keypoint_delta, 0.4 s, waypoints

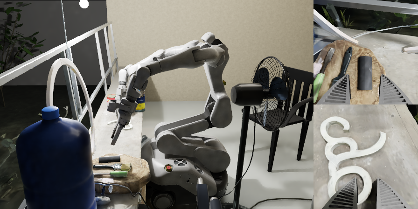R -294 849 2082, -8 88 -47, -99 0 17, 40. L -230 686 1340, -40 91 -6, -15 0 99, 65. Camera 877, 0 34 94, 100 0 0

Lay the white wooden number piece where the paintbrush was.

R499436510505501501496500502 L500500500498499505500499496
